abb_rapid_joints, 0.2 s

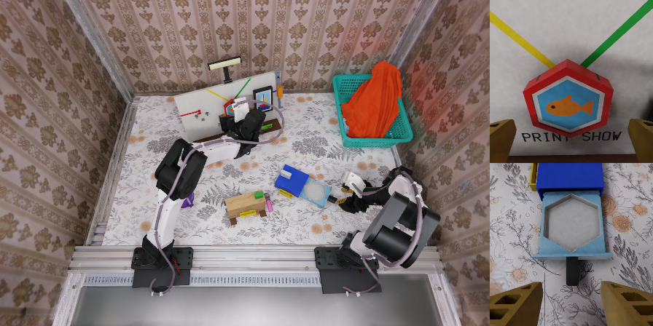R joints -37 77 36 -55 -42 -99, 198 -310 70, 32 58 -75, 88 -48 0, 45. L joints -42 125 86 10 -53 -23, 512 61 142, 91 29 -30, 30 -95 -1, 88. Camera -165 4 949, 49 2 -87, 0 -100 -3
T_ROB_R: MoveAbsJ [-37.1,76.6,36.5,-55.3,-41.7,-98.8], vmax, fine, tool0;
T_ROB_R: g_MoveTo 45.0;
T_ROB_L: MoveAbsJ [-41.7,125.3,85.9,10.1,-53.1,-23.3], vmax, fine, tool0;
T_ROB_L: g_MoveTo 87.7;

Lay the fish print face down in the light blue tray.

T_ROB_R: g_MoveTo 45.6;
T_ROB_L: MoveAbsJ [-41.8,125.4,86.1,9.9,-53.8,-23.5], vmax, fine, tool0;
T_ROB_L: g_MoveTo 88.3;
